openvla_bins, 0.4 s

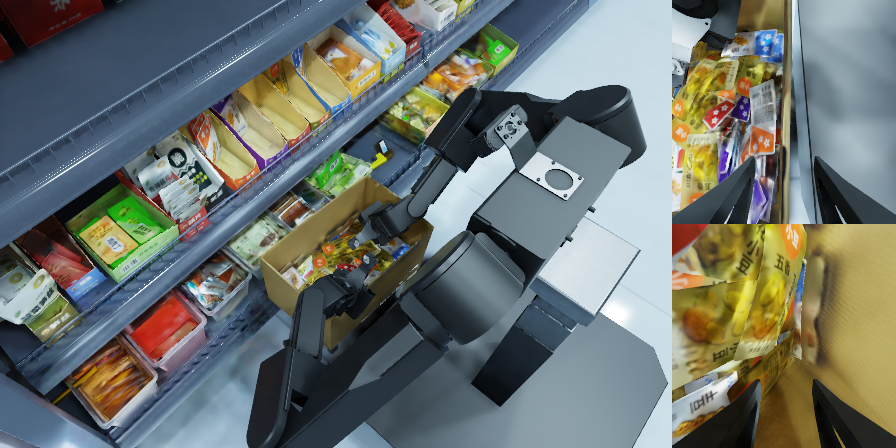R 87 7 1406, -31 10 95, -56 -82 -10, 40. L 60 156 1199, 43 7 90, 71 59 -38, 44. Camera 1455, 0 -56 -83

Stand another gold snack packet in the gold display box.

128 128 128 128 128 128 98 128 128 128 128 128 128 112
